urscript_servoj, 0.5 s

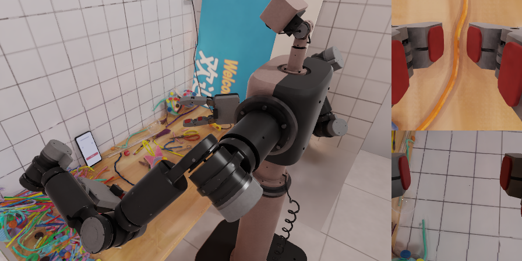R joints -129 99 -149 134 -34 -28 81, 469 -73 206, 81 57 -9, 6 8 100, 106. L joints -124 -57 108 -76 -79 100 81, 366 332 20, -10 -63 -77, -99 15 1, 30. Camera -169 702 788, 49 -67 -56, -81 -59 0
servoj([-2.2462, 1.7325, -2.5926, 2.3426, -0.5919, -0.4900, 1.4104]) # right
rq_move(0) # right
servoj([-2.1588, -0.9975, 1.8927, -1.3278, -1.3730, 1.7487, 1.4148]) # left
rq_move(183) # left

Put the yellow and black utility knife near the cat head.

servoj([-2.2320, -0.9682, 1.8869, -1.3810, -1.4287, 1.8228, 1.3193]) # left
rq_move(0) # left
